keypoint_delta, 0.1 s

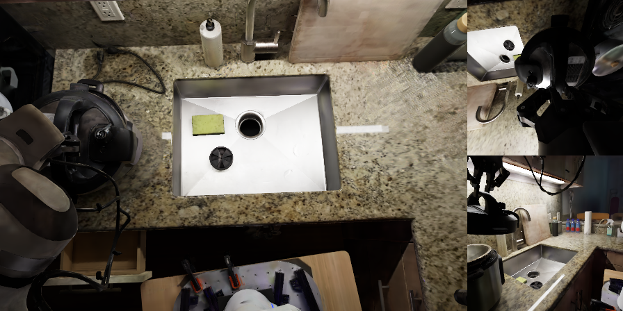R -331 591 176, -9 89 46, -99 -12 3, 23. Camera 989, 0 97 23, 100 0 0

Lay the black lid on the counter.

R525510526480498502525504501
